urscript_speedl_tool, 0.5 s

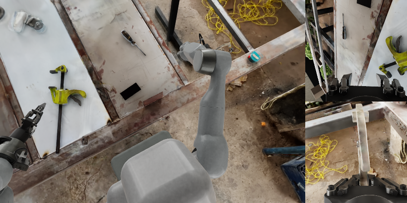R 393 1166 656, 67 66 34, 30 18 -94, 17. L -420 768 196, 11 58 80, -51 73 -46, 55. Camera 1103, 0 96 28, 100 0 0

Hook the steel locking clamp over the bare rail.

speedl(in_tool([-0.028, 0.029, 0.024, 0.06, 0.12, -0.33]), a=5) # right
rq_move(255) # right
speedl(in_tool([0.000, 0.000, 0.000, 0.00, 0.00, 0.00]), a=5) # left
rq_move(94) # left
